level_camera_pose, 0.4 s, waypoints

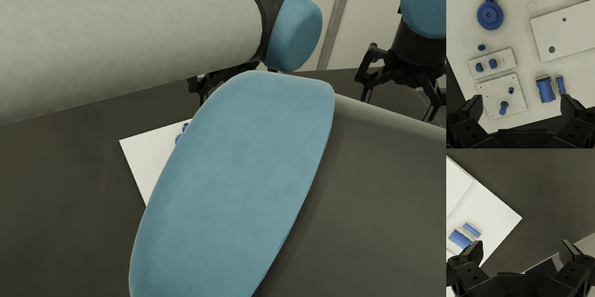R 279 448 515, 0 100 0, 91 0 -42, 85. L 18 479 563, -1 100 -1, 99 1 15, 85. Camera 700, 1 72 69, 100 -1 0
R570612379500600500591500458085 L505620391499600499599501515085

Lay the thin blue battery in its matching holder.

L496608393500600500591500541085
